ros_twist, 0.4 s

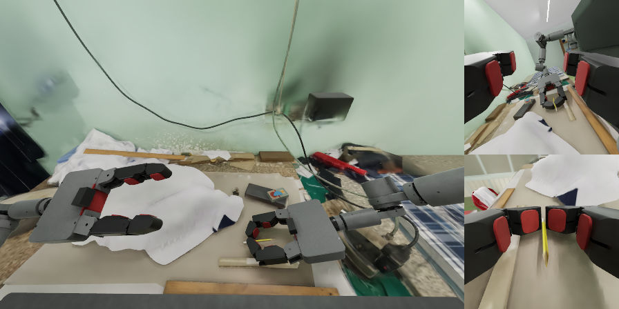R 410 -44 24, 1 92 -39, 100 -3 -5, 1. L 386 180 297, -2 -98 18, -91 -5 -41, 106. Base. Camera 131 -1 597, 82 1 -58, 1 -100 0

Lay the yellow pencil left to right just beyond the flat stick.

right_twist: {linear: {x: 0.000, y: 0.000, z: -0.010}, angular: {x: 0.00, y: 0.00, z: 0.00}}
right_gripper: {position: 0.000}
left_twist: {linear: {x: 0.000, y: 0.000, z: 0.000}, angular: {x: 0.00, y: 0.00, z: 0.00}}
left_gripper: {position: 0.106}
cmd_vel: {linear: {x: 0.000, y: 0.000}, angular: {z: 0.000}}
